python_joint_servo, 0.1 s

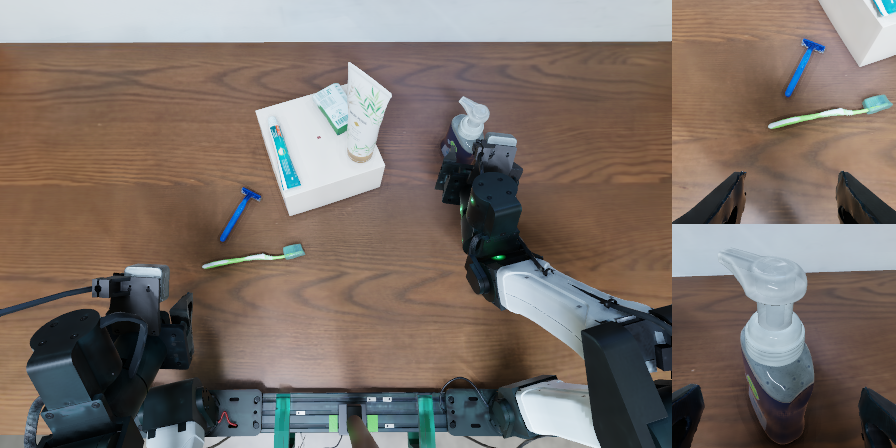R joints 15 89 30 38 22 7, 412 -209 133, 93 -15 -33, -15 -99 3, 72. L joints 11 22 45 -67 10 10, 153 251 210, 72 -2 -70, -4 -100 0, 45. Camera 65 33 788, 32 0 -95, 0 -100 0
right.servo_j([0.268, 1.552, 0.519, 0.671, 0.388, 0.115])
right.gripper.move(0.072)
left.servo_j([0.188, 0.381, 0.777, -1.174, 0.183, 0.174])
left.gripper.move(0.045)

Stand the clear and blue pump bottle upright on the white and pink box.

right.servo_j([0.258, 1.555, 0.544, 0.670, 0.366, 0.120])
right.gripper.move(0.073)
left.gripper.move(0.046)
